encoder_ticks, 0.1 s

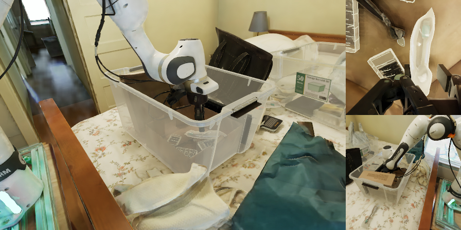R joints 8 42 -7 -109 -4 154 48, 651 -11 64, 10 -11 -99, 68 73 -1, 42. Camera 189 -557 538, 44 74 -51, 84 -54 -5
2134,2524,1964,813,2007,3797,2600,42

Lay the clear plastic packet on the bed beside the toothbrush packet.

2128,2555,1969,840,2019,3802,2609,42
